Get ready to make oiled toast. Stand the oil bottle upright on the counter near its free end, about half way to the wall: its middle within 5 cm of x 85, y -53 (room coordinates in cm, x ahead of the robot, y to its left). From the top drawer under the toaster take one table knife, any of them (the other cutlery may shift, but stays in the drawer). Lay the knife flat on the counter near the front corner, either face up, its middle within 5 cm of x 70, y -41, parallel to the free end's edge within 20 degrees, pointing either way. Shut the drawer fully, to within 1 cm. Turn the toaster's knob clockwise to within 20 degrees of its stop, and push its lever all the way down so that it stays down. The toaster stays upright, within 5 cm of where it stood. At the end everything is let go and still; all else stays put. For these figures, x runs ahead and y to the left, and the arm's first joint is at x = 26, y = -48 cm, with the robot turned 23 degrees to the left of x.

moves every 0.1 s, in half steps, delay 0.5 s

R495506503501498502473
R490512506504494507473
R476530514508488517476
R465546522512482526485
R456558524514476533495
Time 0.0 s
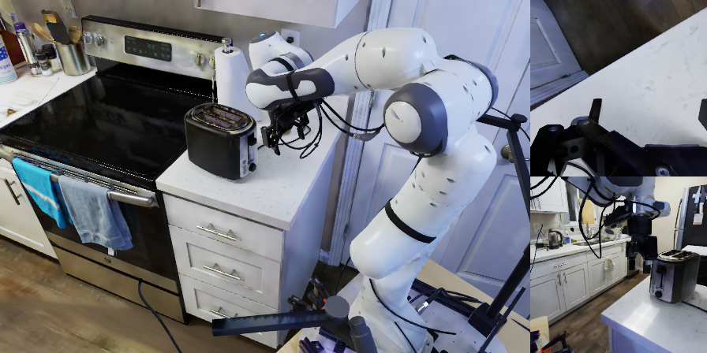C538 R519671497525597504422523442088e572579401

R456562524517472538500
R455562523516470540500
R453562521518470542500
R456556519516472540500
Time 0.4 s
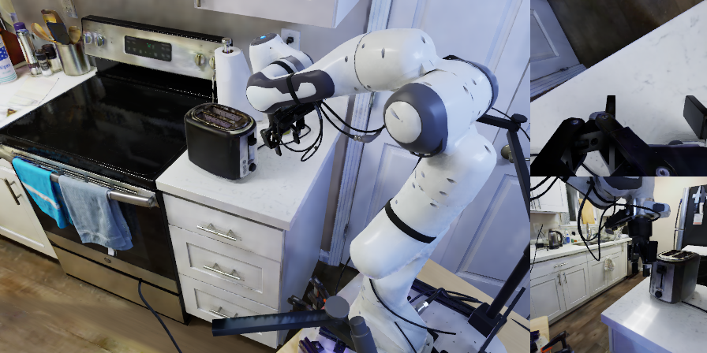C538 R514676500518598510423520439060e573579401

R460550516516474535500
R465542516513478528500
R477528510509484519500
R480522511508488517500
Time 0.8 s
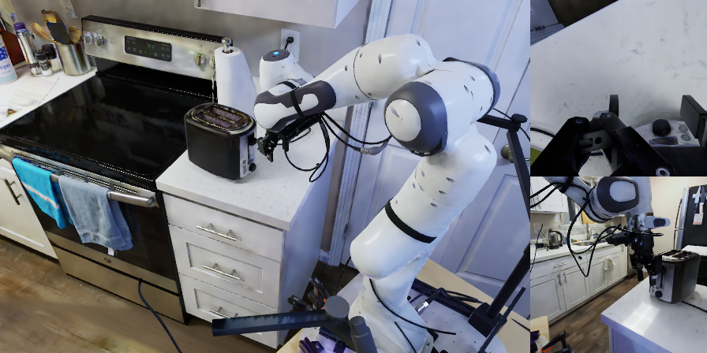C538 R507686505496598520429512431060e573579402

R480518511507488514500
R482518512507488514500
R485518510507490512500
R485516510506490510500
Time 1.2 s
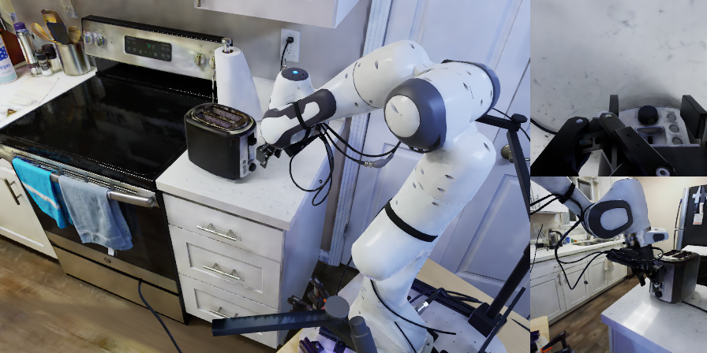C538 R502692507482595525434507425060e573579404

R487516509506492510500
R487514511506492510500
R489512510506492510500
R494510509505494505500
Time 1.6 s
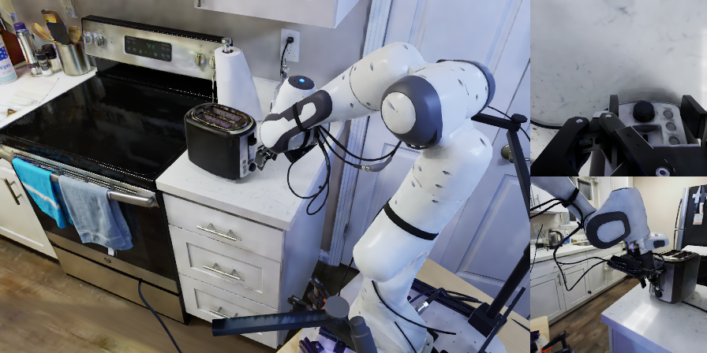C538 R500694508475593526437505422060e572579407

R497504505503496503500
R498502506
R499498504
R499498504
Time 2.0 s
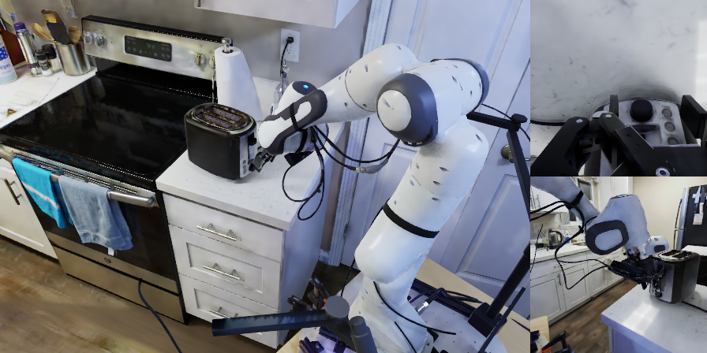C538 R497697509469591527439503420060e571579409

R499498504
hold
hold
hold
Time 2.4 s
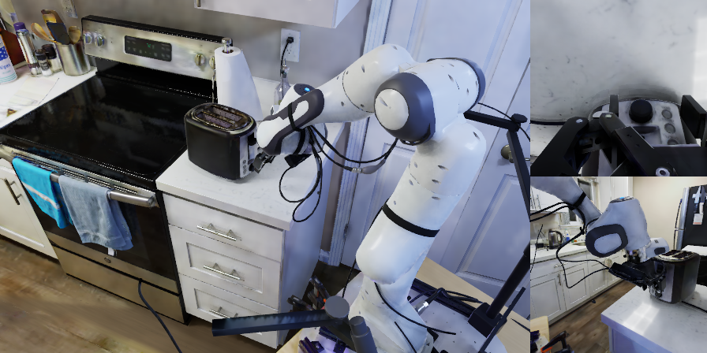C538 R497697509469591527440503420060e570579410

hold
hold
R495506505500500500488
R490510508500500500488
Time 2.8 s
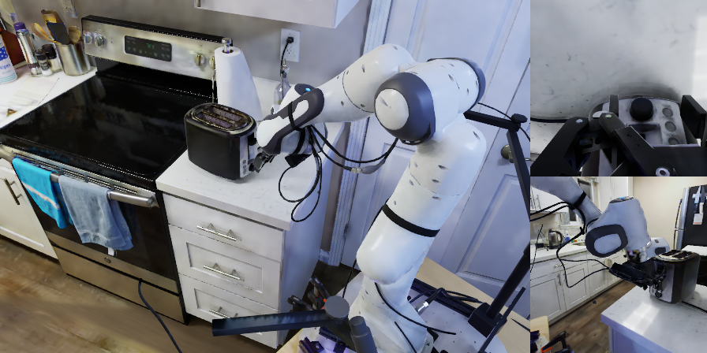C538 R497697510468590528441504420060e571579410

R476524519500500500492
R466534528
R460538535
R456538540
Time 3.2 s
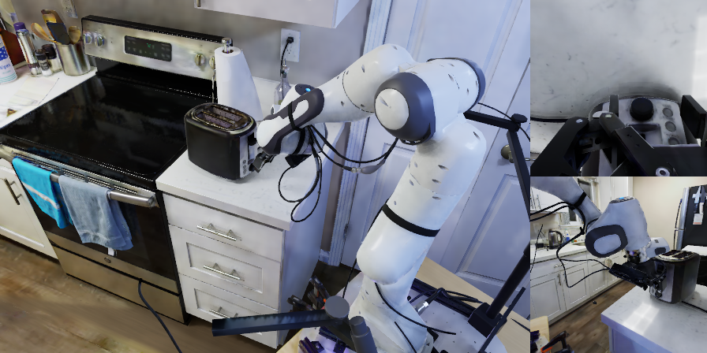C538 R497697510468590528441504420057e570579410

R463532538
R468526535
R476514527
R482506520
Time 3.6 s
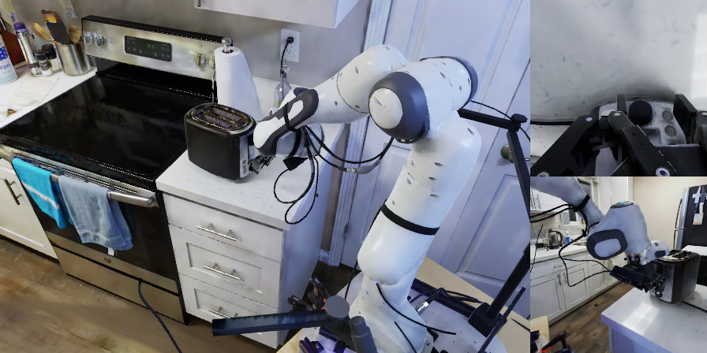C538 R494701511467590528441503420049e566580413

R486498515500500500460
R489496511500500500460
R489494510500500500460
R490494508500500500465
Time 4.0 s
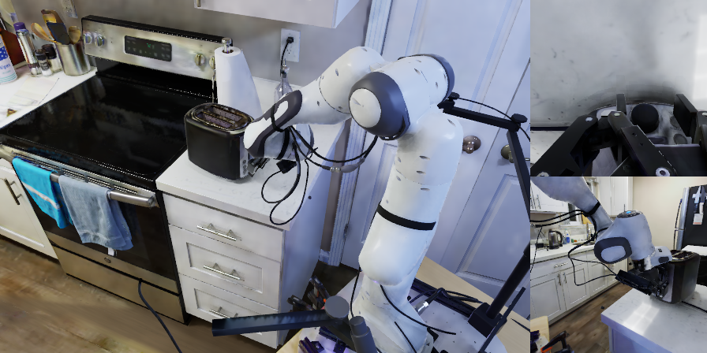C538 R491706514468590528441504420049e560581417

R490496506500500500473
R490496508500500500473
R490496508500500500473
R490496508
